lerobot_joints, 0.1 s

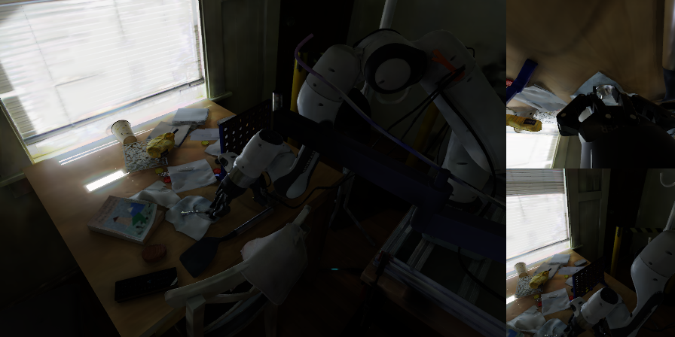R joints 31 46 2 -111 -31 190 19, 555 450 20, 37 38 -85, -72 69 0, 42. Camera -19 880 784, 52 -57 -63, -73 -68 1
{"j1.pos": 30.6, "j2.pos": 45.9, "j3.pos": 2.3, "j4.pos": -111.3, "j5.pos": -31.4, "j6.pos": 190.1, "j7.pos": 18.9, "grip.pos": 48}

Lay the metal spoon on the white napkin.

{"j1.pos": 30.6, "j2.pos": 45.9, "j3.pos": 2.3, "j4.pos": -111.3, "j5.pos": -31.5, "j6.pos": 190.2, "j7.pos": 19.1, "grip.pos": 2}
